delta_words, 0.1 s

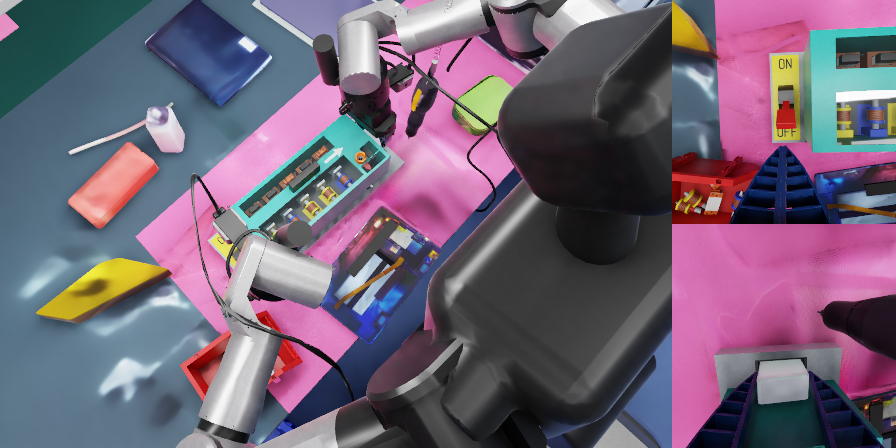R 75 1087 571, 16 99 1, 68 -10 -73, 50. L -144 1020 271, -26 93 27, 73 0 69, 0. Camera 1150, 0 94 33, 100 0 0

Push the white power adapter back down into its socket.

R right 0 open 20 L right 0
